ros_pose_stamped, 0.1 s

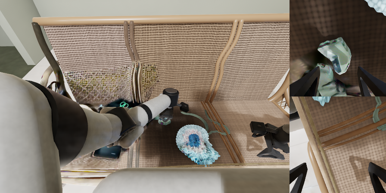R 346 -417 114, 8 29 -95, 96 -28 0, 89. L 538 -45 57, 0 0 -100, -99 10 0, 55. Base. Camera 64 57 697, 70 1 -71, 1 -100 -1
right_pose: {position: {x: 0.3456, y: -0.4168, z: 0.1137}, orientation: {x: -0.789, y: -0.594, z: -0.123, w: 0.093}}
right_gripper: {position: 0.0887}
left_pose: {position: {x: 0.5376, y: -0.0455, z: 0.0567}, orientation: {x: -0.670, y: 0.743, z: 0.000, w: 0.002}}
left_gripper: {position: 0.0547}
base: {forward: 0.0000, left: 0.0000, turn_left: 0.000}

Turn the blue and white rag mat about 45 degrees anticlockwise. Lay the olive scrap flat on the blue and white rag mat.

right_pose: {position: {x: 0.3458, y: -0.4171, z: 0.1139}, orientation: {x: -0.789, y: -0.594, z: -0.124, w: 0.093}}
right_gripper: {position: 0.0894}
left_pose: {position: {x: 0.5399, y: -0.0470, z: 0.0567}, orientation: {x: -0.719, y: 0.695, z: -0.003, w: 0.003}}
left_gripper: {position: 0.0507}
